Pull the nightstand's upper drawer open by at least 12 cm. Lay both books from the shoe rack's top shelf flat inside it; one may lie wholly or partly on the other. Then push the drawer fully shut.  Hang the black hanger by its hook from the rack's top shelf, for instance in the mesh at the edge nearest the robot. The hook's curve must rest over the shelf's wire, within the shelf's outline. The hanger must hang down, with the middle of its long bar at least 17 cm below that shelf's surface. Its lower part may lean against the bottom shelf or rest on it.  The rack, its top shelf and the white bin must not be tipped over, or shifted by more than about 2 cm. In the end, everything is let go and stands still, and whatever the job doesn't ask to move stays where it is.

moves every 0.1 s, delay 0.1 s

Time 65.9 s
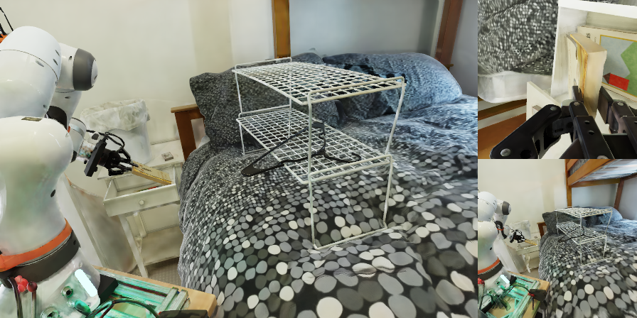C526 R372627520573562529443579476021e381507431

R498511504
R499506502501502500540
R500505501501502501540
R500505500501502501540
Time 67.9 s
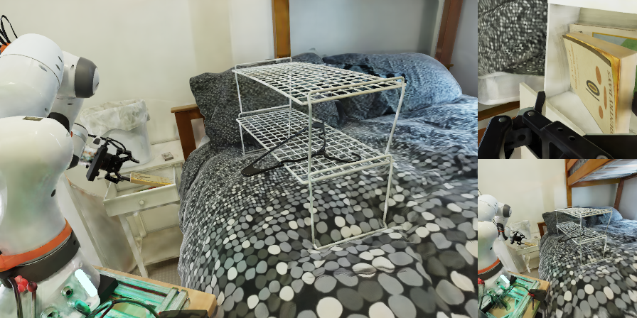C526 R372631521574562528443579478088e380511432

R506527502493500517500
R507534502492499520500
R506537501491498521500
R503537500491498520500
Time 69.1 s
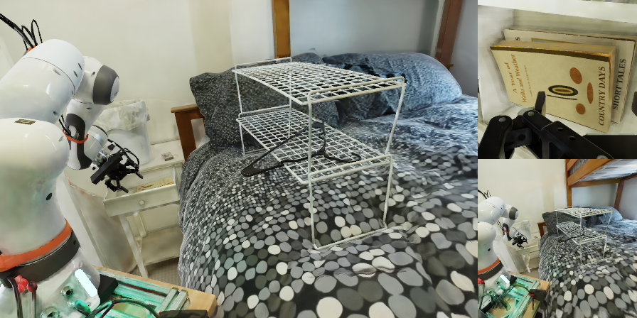C526 R366647519550585518420553471088e391515434

R490426477499497500500
R499430473499497499500
R506439470498496499500
R510456472498496499500
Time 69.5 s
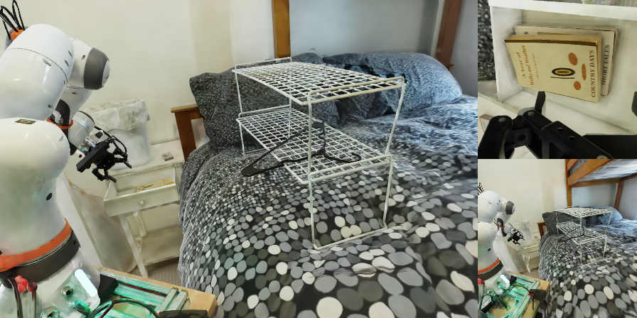C526 R360630516549585519420553472088e390504430

R511470476498497499500
R510482481498497499500
R508489485498497499500
R506492488498497500500
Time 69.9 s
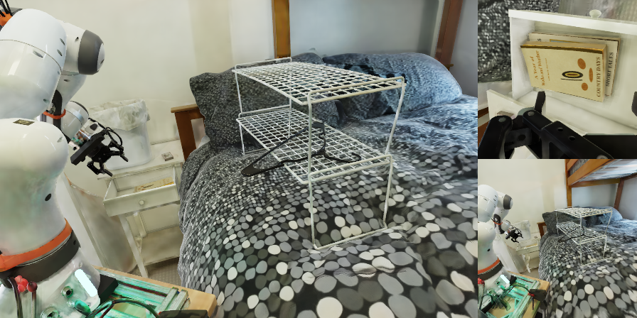C526 R361622512550585519420553472088e391496427

R506493491
R505493492
R505492493
R505492493
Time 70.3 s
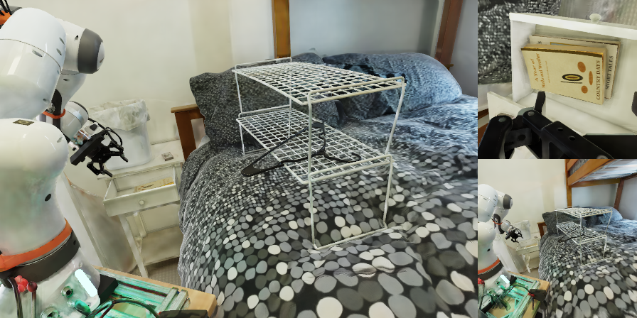C526 R361622511550585519420553471088e392495426

R504493494
R503495496
R500498498
hold
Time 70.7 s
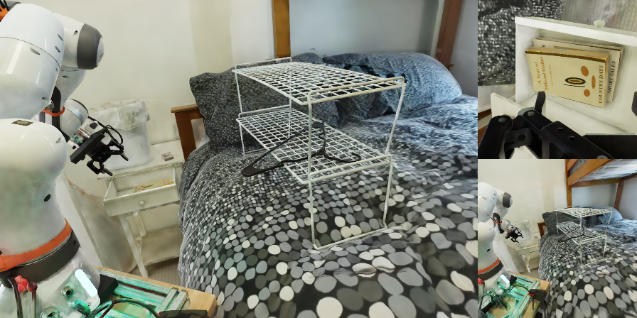C526 R363620509550585519421553469088e393493425

R498502501
R498502502
R499502503
R500502503
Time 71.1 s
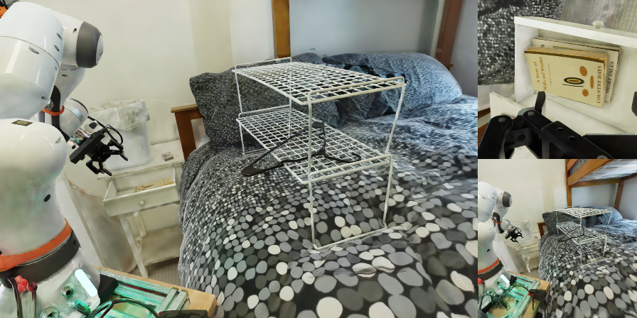C526 R362620509549585519421553469088e393492424

R500502502
R500502502
R499502502
R499502502
R499502502
R499502502
R499502502
R499502502
R499502502
R499502502
R499502501
hold
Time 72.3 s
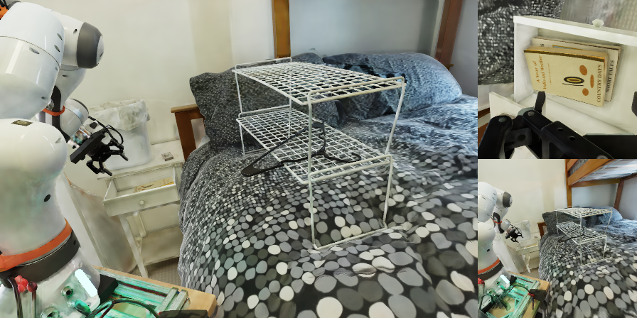C526 R362620509549585519421552469088e393492425

hold
hold
hold
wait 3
R502499500
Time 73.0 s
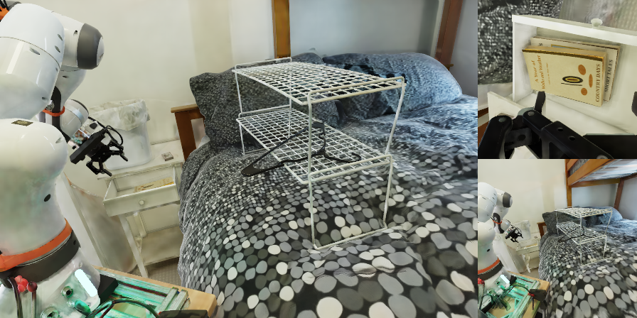C526 R362620509549585519421552469088e393493425

R502501495502499499494
R501503491504498499494
R501509478510495498478
R501513465515492497482
R503510466514493498486
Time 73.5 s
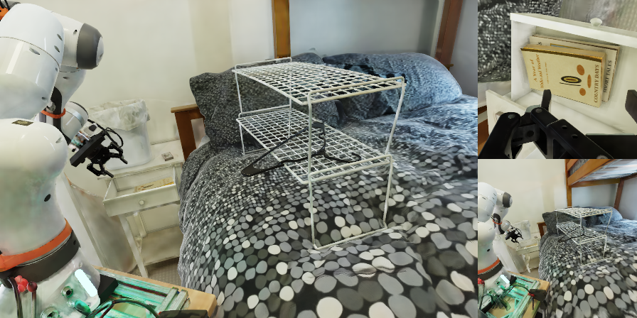C526 R361623508549584523422554468073e392492425

R504507459515493498475
R505504458518492498479
R506501461518492498483
R506507458519491498472
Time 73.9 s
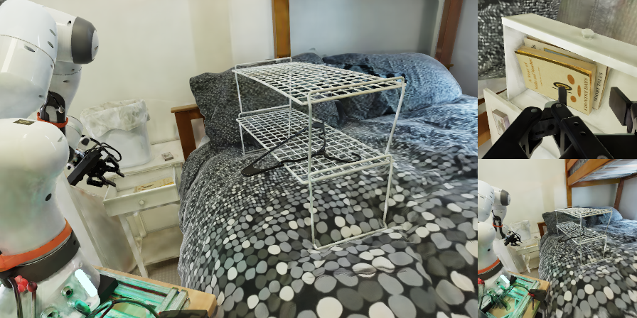C526 R361629499549578538427561470046e390490423

R506512458520490498479
R506509467517492499483
R509516474517492499483
R509522483519492499491
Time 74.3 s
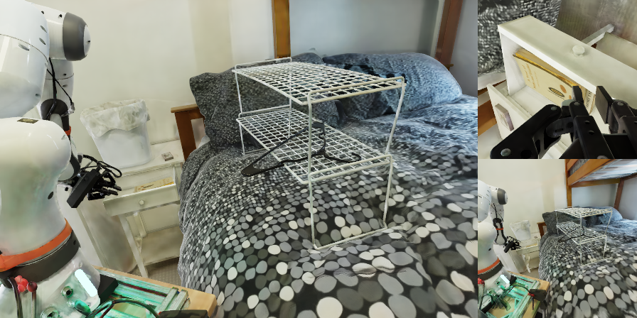C526 R363635489546570555431567473019e386489422

R508524489517492499494
R508534493516493500493
R507540498515492500492
R507545503516492501495
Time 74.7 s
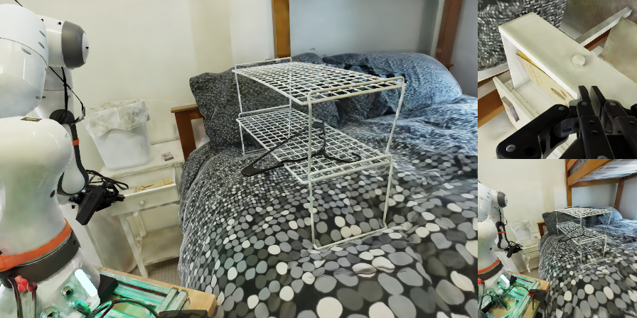C526 R367642486544559568436574478006e383494425

R503536503512494502500
R499535513511495502500
R495533524510495502500
R493523523509496503490
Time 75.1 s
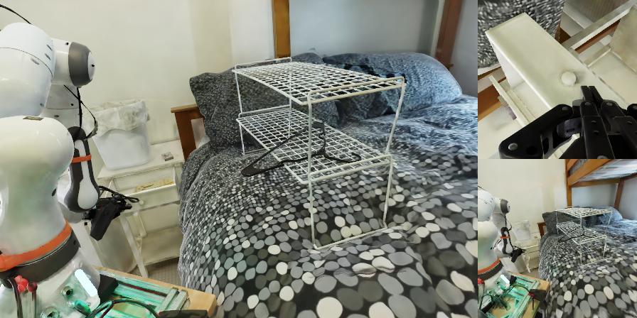C526 R370652488540550577439577482004e380505430

R489517529506497503496
R486510534504499504500
R485504534503499504500
R483503538501499503500
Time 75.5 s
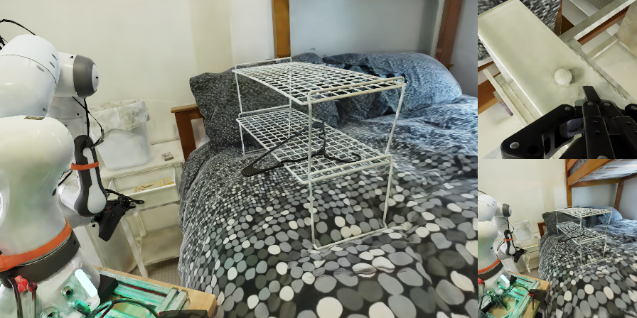C526 R370656496539545580439578485000e379513432

R482504543500498503500
R483504541
R482504544e499516504
R482504547e500518504
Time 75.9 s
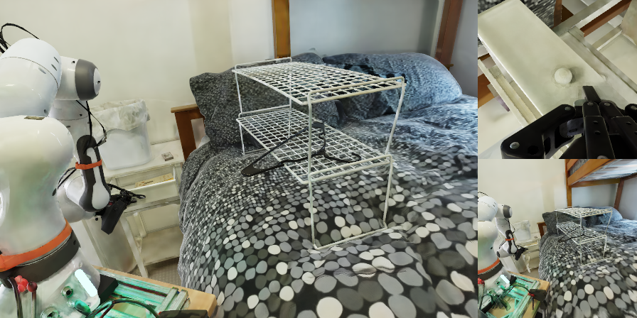C526 R367656507538545581439578486000e379515433

R483504541
R483504544
R483505546
R485505539
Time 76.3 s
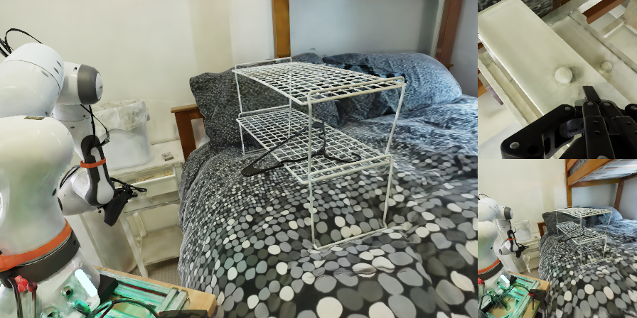C526 R364656519537545581439578485000e379519434

R485505537
R486505534
R486505533
R487505534
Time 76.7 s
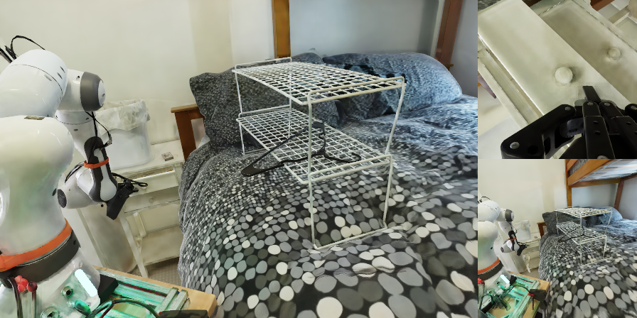C526 R361656529537545582439578485000e379523435

R487505532
R488505530
R489505526
R489505523
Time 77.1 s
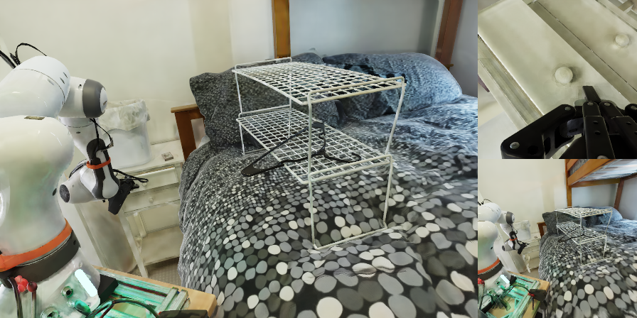C526 R359656537537545582439578485000e378528435

R490505520
R491505517
R492505514
R492505513
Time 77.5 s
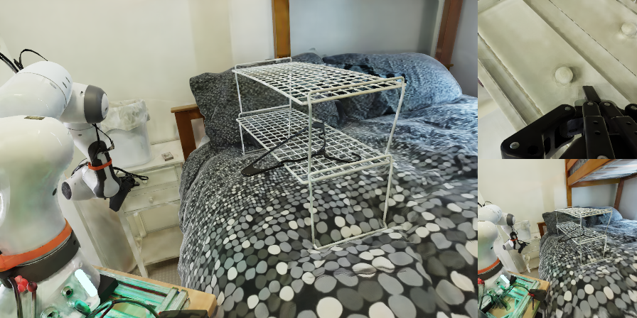C526 R358656542537544582439578485000e378531435

R493505512
R493505511
R492503513
R492502514
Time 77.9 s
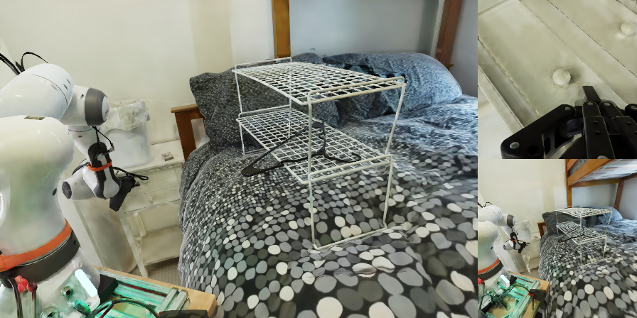C526 R358657543538545581439578485000e378533435

R492501515
R492500515
R491499515
R491499515
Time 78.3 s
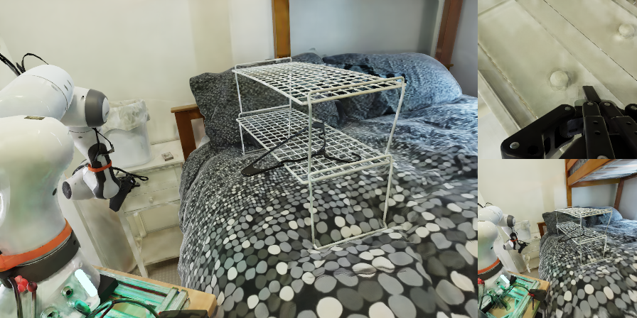C526 R358658543538546580439578485000e378533435

R491498515
R491498515
R491498515
R491498515
R491498515
R491498515
R491498515
R491498515
R492495509
R493493503
R495484485
R498476468
R503461449500501501500
R510450435499504500500
R520431433496510497518
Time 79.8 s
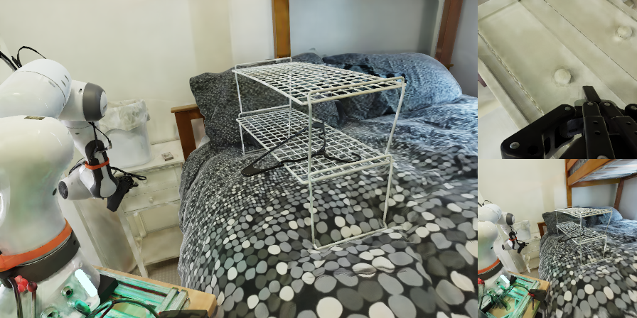C526 R358654538538546580440578484000e378527435

R529416434493515495518
R536403439490519492530
R541397443488521490520
R548401442488521490528
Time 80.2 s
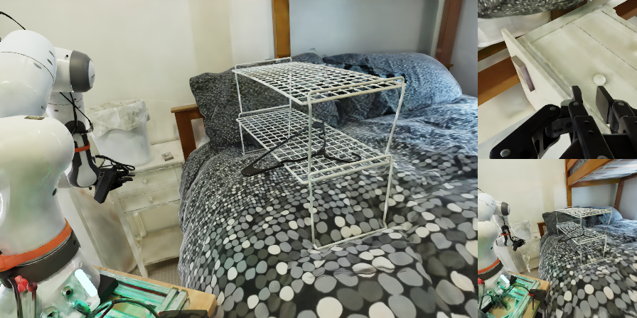C526 R364634524553547570442581489027e378506430

R553409440488521490518
R560423436489521490516
R566434433490520491509
R572446429492519491500
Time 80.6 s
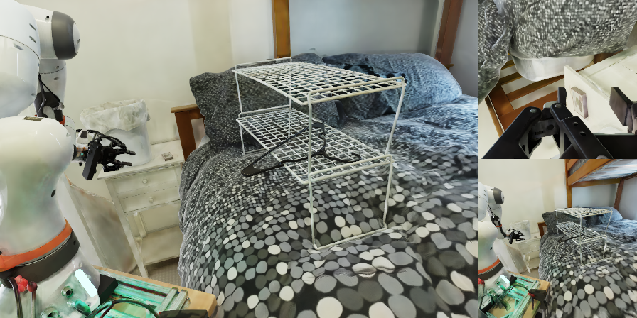C526 R378609511572548550448585493050e382487420

R577454427493519492500
R581459424494518492500
R582461424495518493500e515458453
R582461424495518493500
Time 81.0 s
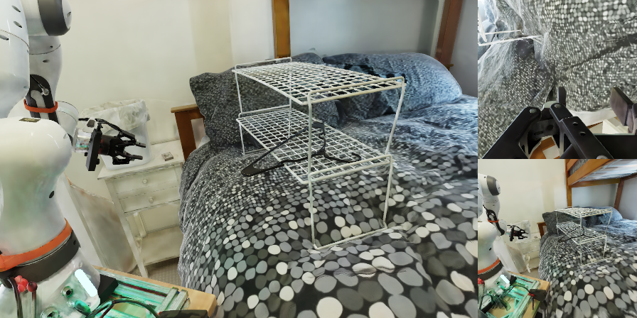C526 R400597494584545530454589497051e386475410

R582459424495518493500
R580459424496518493500
R580459424496518493500
R579460424496518492500
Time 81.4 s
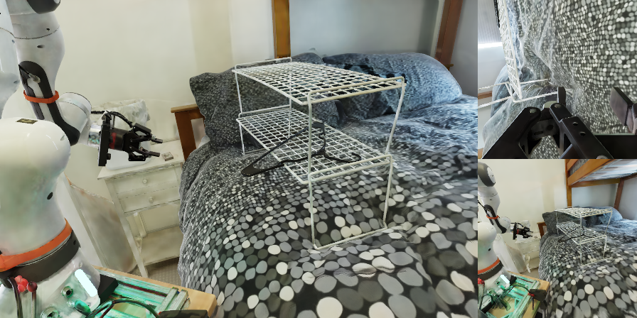C526 R424588475591540511460592501051e390467400

R579462424496518492500
R575468422496516493500
R571473421496514493500
R565482418496511493500
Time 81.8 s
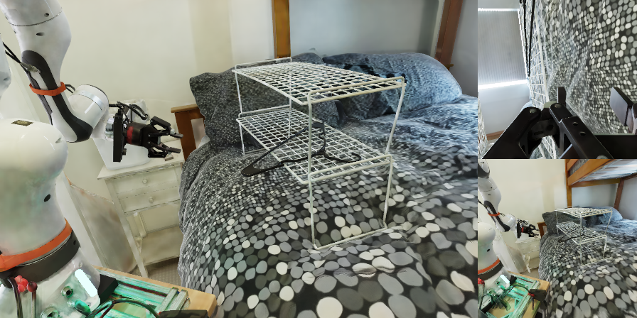C526 R448579455594533492467594505051e394461390

R561488417497507492500
R555497418498503491500
R550504418500500491500
R540508427501499492500
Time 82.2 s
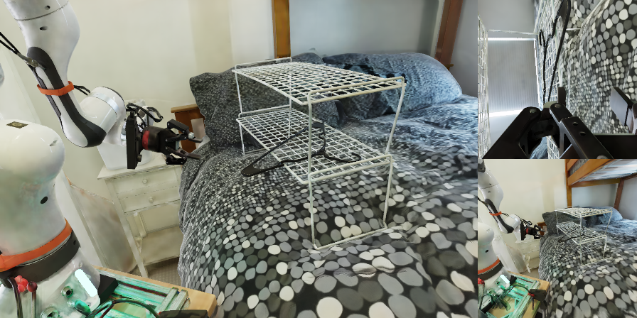C526 R466577433595525480475597503051e398459383

R532509436501498494500
R523507452502497496500
R518504463502497497500
R512502475503497498500
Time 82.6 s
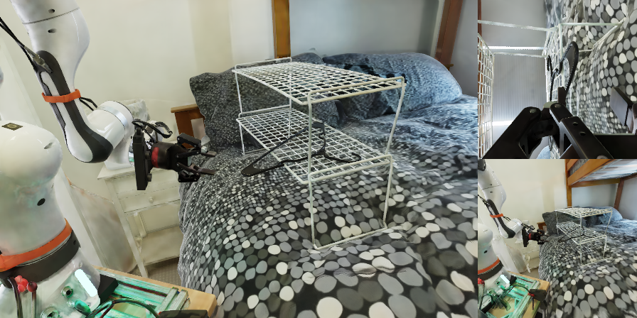C526 R477580415596519479481598501051e401458382

R509500482503498498500
R505499488503498499500
R503499492503498499500
R502498494503498499500
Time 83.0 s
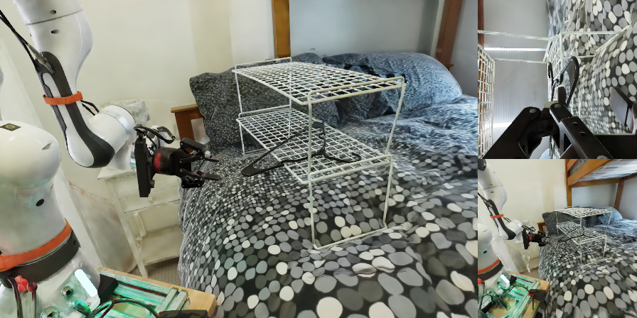C526 R479581410596518480482598501051e402458381

R502498495503498499500
R502498495503498499500
R502498495503498499500
R501498495
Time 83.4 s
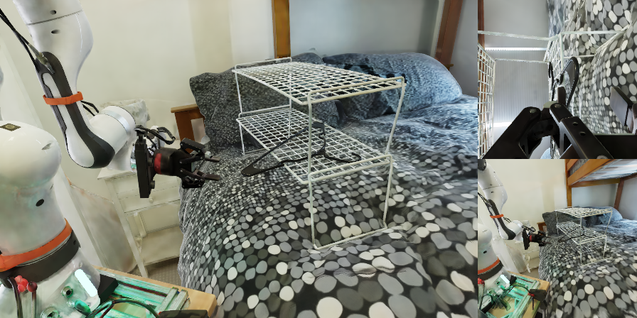C526 R479581410597517480483598501051e402458381

R500498497
R499497499
R498498501
R498499502
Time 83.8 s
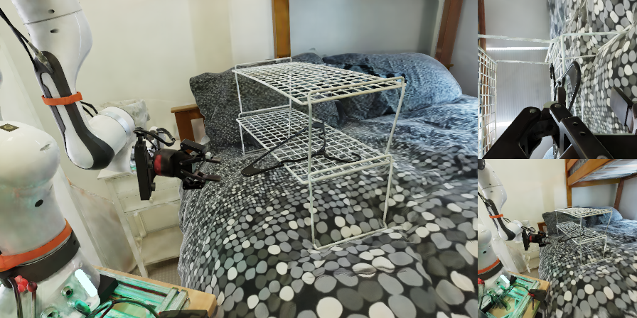C526 R480581408597517482483599503051e402458380

R499500502
hold
R500502500
R500502500
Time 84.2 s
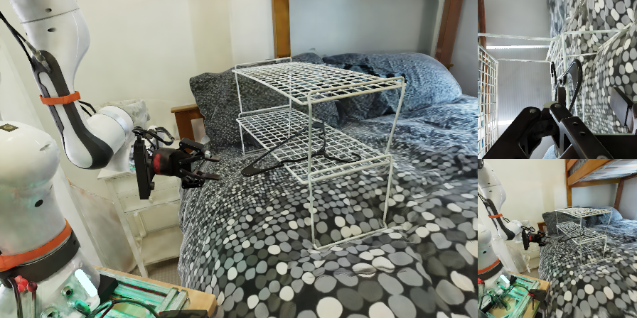C526 R479580409597517482483599504051e402458379

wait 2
R504502500499500498500
R508504500499500496500
R519507499498500491500
R530510499498500486500
R537512498498500487500
R540514498499501490500
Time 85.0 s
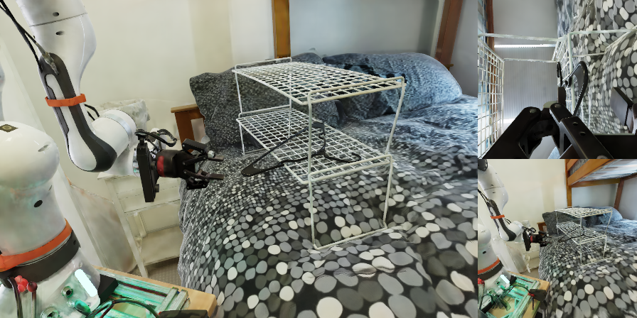C526 R483580408598511483489599503051e404459383

R539512498499501493500
R537507498499501495500
R528504499499500496500
R519502500500500496500
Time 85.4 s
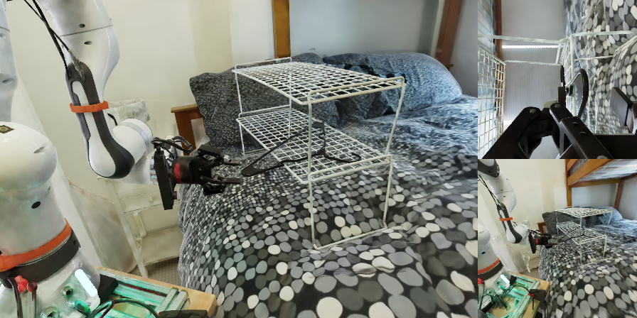C526 R493583407598506482494600502051e411463390

R511502501500500497460
R506502502500500497460
R505502503500500497460
R505502502500500497464
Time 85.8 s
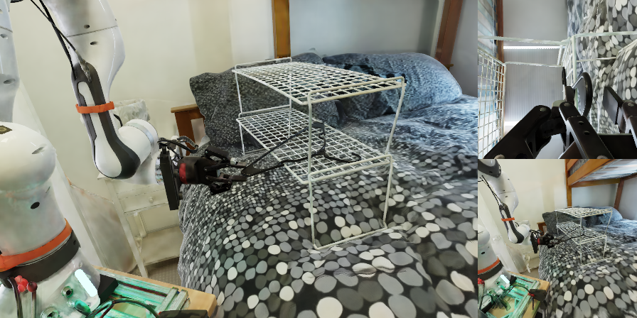C526 R496583406598506482495600502031e412464391

R505502502500500497474
R504502502499500498485
R503501502499499498493
R501501502499499499493
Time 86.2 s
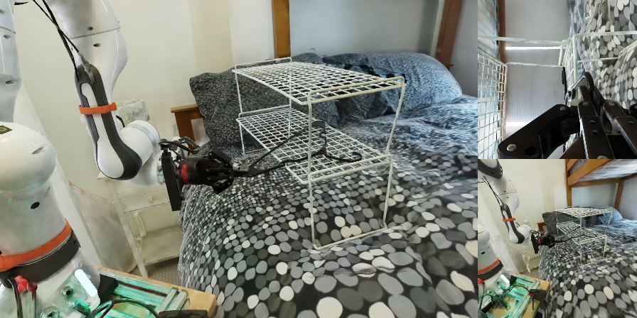C526 R497583406598504482496600502007e413465392

R499501501500499500493
R498500501
R498499501
R498499501
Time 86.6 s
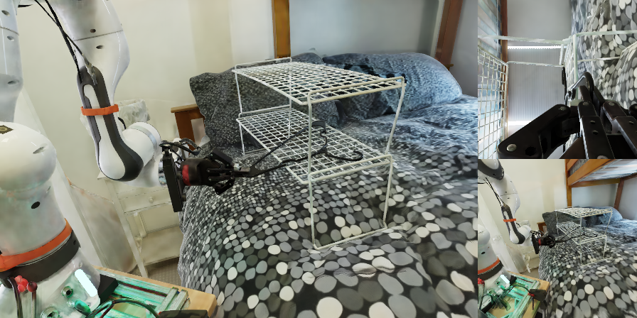C526 R497583407598503482497600502007e413466393

hold
R499498500500500499493
R499496500501500498493
R499491500502500495493
R499487500503500491493
R490486516502505491493
R481489531501510492493
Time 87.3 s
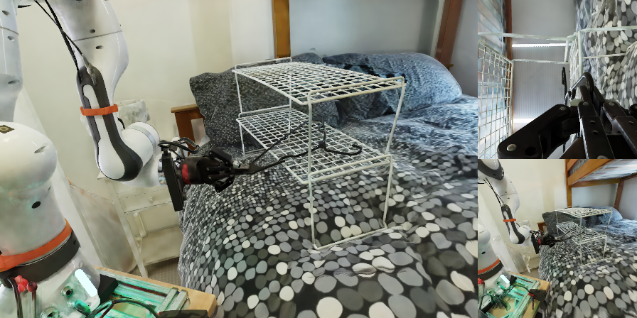C526 R497581408599499483501600503007e413466395

R471494550501515495493
R465497564499518496493
R463500569497520498493
R464502569496522499493
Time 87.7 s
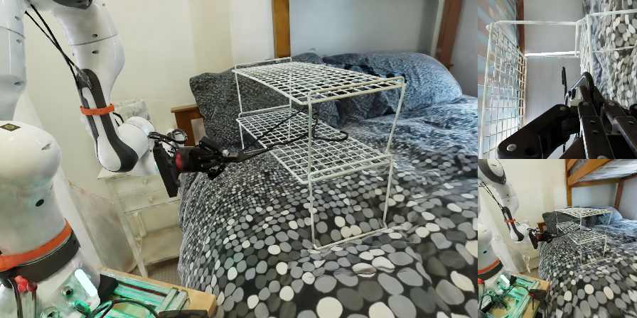C526 R489578422596495473507600506007e409470401

R468507562496522501493
R472510555496521502493
R482516534496516506493
R490520516496512510493
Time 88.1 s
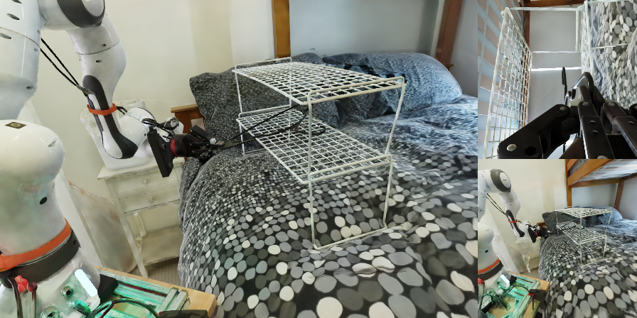C526 R479577441591495459507600504007e407477411

R496517502497508509493
R498512496497506508493
R499508495498505506493
R498506495499505506493
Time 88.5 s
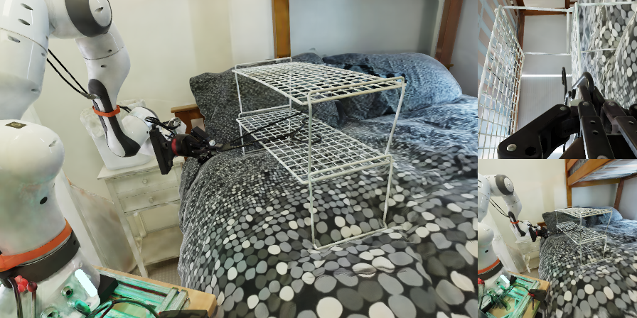C526 R478581445589498455503600501007e407481415

R498505495499505505533
R498505495500505505533
R498505496500504504531
R499504497500504504521
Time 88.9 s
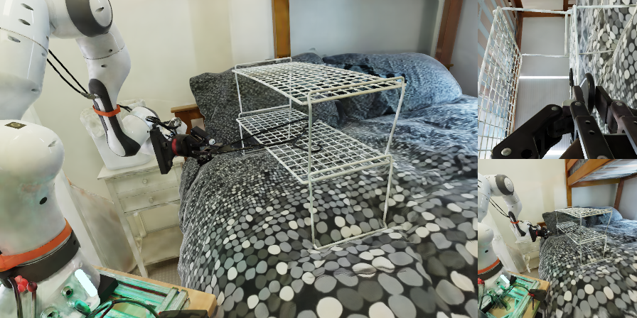C526 R477581444589499454501600501024e408481415

R499503498500502503511
R499502499
hold
hold
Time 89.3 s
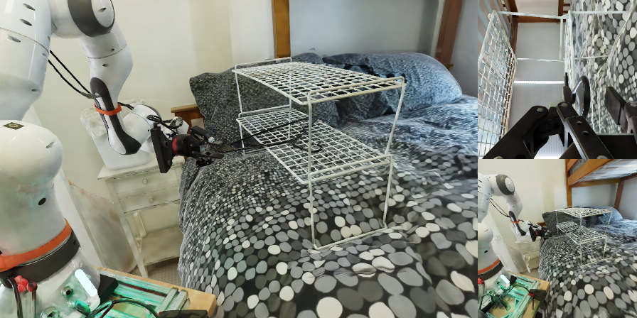C526 R477582444587502451498600501040e409481414

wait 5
R501499500500496499500
R501499500500492499500
R503499502500480499500
R504497503501469499500
R503494502502463498500
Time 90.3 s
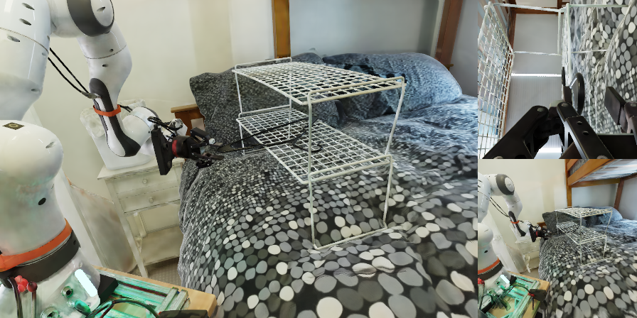C526 R478584445591502459497600499040e409480413

R500492498502462499500
R499490496502469499500
R499491495503476500500
R500491497503485500500
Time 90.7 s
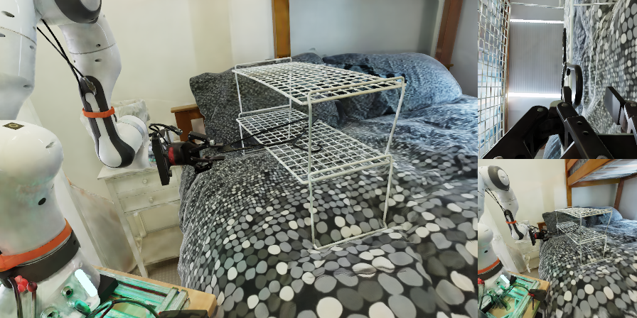C526 R479584446600501490499600498040e407474407

R500492499503490500500
R501493501503494500500
R501495502503496500500
R502495503503496500500
